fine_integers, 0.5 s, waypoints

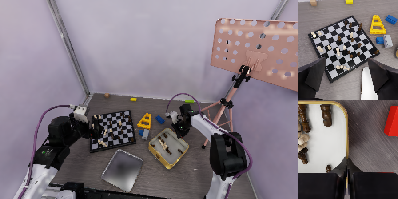R 374 -183 57, 20 29 -93, 75 -66 -5, 2. L 277 273 247, 91 -20 -37, -19 -98 6, 86. Camera -89 -22 828, 71 5 -71, 9 -100 3
37406,-18294,5706,-26625,-11872,-4558,192,27683,27342,24697,24719,-1904,16682,8620

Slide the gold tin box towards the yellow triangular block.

39768,-19354,5894,-28490,-8792,-5295,0,27687,27341,24720,24712,-1907,16691,8620
